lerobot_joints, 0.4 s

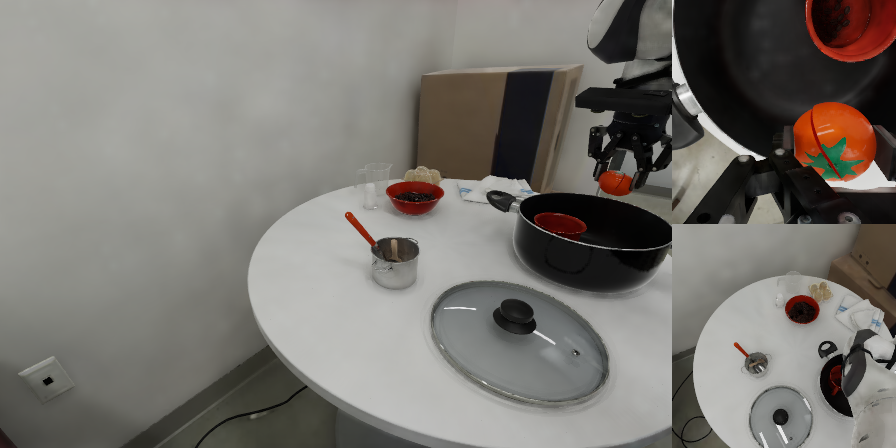R joints -1 23 -34 -117 16 136 46, 501 -323 164, 0 0 -100, 100 1 0, 54. Camera 161 398 412, 83 -32 -46, -39 -92 -6
{"j1.pos": -0.5, "j2.pos": 22.7, "j3.pos": -33.5, "j4.pos": -117.2, "j5.pos": 15.7, "j6.pos": 136.3, "j7.pos": 46.3, "grip.pos": 64}

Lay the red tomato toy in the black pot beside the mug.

{"j1.pos": -5.2, "j2.pos": 33.7, "j3.pos": -26.7, "j4.pos": -117.9, "j5.pos": 24.2, "j6.pos": 146.9, "j7.pos": 40.8, "grip.pos": 17}
